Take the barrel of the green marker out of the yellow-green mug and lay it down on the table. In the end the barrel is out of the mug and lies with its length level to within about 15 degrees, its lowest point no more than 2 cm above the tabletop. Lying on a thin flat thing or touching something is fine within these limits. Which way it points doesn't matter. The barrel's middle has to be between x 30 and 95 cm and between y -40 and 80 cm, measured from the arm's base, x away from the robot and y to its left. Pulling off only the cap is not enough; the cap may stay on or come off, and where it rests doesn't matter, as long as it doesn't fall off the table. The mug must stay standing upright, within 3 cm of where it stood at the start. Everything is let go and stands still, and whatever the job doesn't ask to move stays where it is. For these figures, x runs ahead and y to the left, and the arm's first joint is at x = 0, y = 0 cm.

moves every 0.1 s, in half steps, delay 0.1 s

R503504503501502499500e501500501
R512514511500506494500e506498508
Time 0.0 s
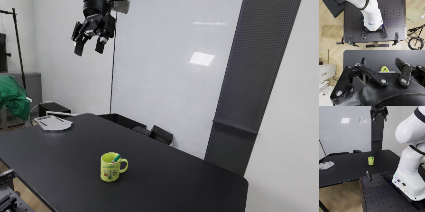C516 R451508375497591459416520551088e415434292

R528530523502512489500e511498518
R545550536502520480500e518496530
R564570548503526473500e526496543
R576586559504530466500e532496557
R583602566507534463500e538498565
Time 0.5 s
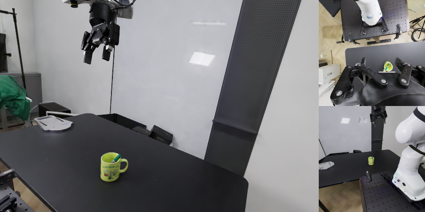C516 R458516383503593463425527561088e418434297

R585614573510538460500e541500573
R585624576513540460500e546504580
R582634579518540460500e549508583
R575642580521538462500e550512587
R561648578524536465500e549518589
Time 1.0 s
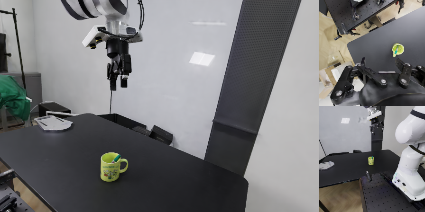C516 R474540398518594470451535580088e426435311

R544650576526534469500e547522590
R527652574529534472500e546528589
R511650567530532479500e543532586
R495648558532530486500e541534582
R481642550532526492500e540536575
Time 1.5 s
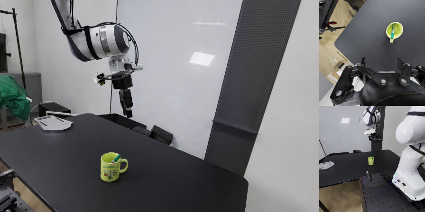C516 R479570412527595483475524594088e435440327

R469632539530526497500e535538568
R460620531528524502500e532536562
R456606522524522506500e526534554
R455590516521518506500e523532546
R459572509519516506500e518526536
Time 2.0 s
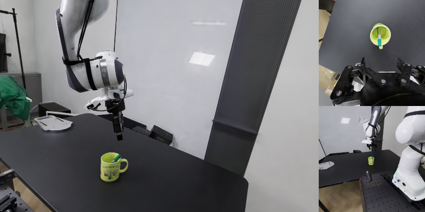C516 R471594418524597496490507599088e441446340

R466552504514512505500e512520525
R477532501510508504500e506512514
R490514499506506503500e500504506
hold
R500496497
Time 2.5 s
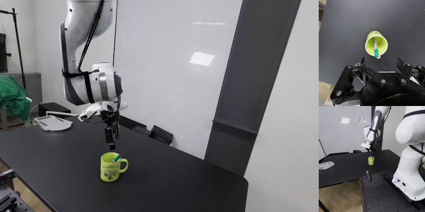C516 R467601419520598500495501600088e444450344

R497494497
R496494499
R497496497
R498496496
R500494494
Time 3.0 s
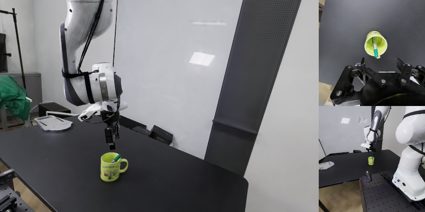C516 R466601419520598501496500600088e443450344

R501494496
R501494496
R501492499
R501492499
R501494499
R501496499
